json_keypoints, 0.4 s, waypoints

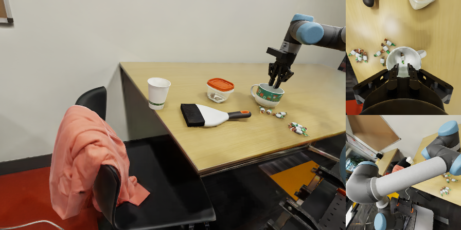R 560 -481 114, 0 1 -100, 94 -35 -1, 27. Camera 191 536 421, 60 -61 -51, -63 -76 16
{"arm": {"points": [560.8, -481.2, 233.7, 538.4, -472.3, 113.8, 582.0, -488.8, 113.6]}}

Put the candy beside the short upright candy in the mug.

{"arm": {"points": [560.5, -482.0, 244.5, 539.1, -474.1, 124.4, 582.7, -490.6, 124.6]}}
